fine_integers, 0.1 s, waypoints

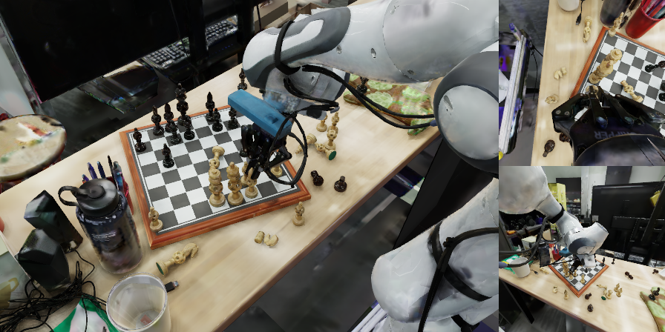R 431 -1 93, 1 48 -88, 100 1 2, 15. Camera -16 432 798, 49 -46 -74, -69 -73 0
43132,-71,9330,-19304,-19698,-5101,1465

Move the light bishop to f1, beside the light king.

43132,-71,9330,-19327,-19685,-5002,49
